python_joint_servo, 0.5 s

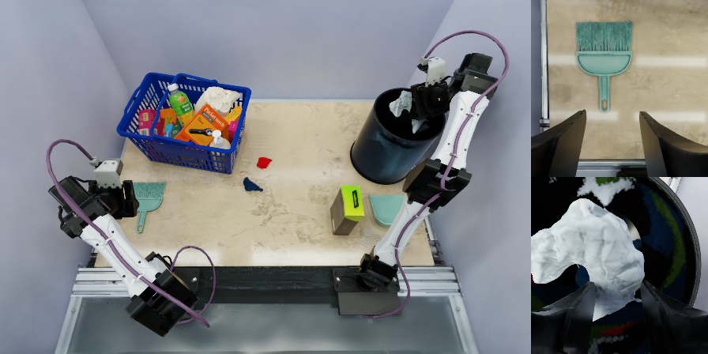R joints -26 124 143 -76 -24 -41, 461 -475 270, 61 16 -78, 34 -94 8, 47. L joints 48 49 49 -55 31 37, 187 406 192, 71 1 -71, 1 -100 0, 55. Camera -163 9 978, 48 -1 -88, 0 -100 1
right.servo_j([-0.452, 2.169, 2.496, -1.331, -0.418, -0.712])
right.gripper.move(0.047)
left.servo_j([0.830, 0.857, 0.862, -0.966, 0.546, 0.641])
left.gripper.move(0.055)

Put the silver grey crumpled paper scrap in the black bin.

right.servo_j([-0.463, 2.151, 2.480, -1.346, -0.433, -0.714])
right.gripper.move(0.043)
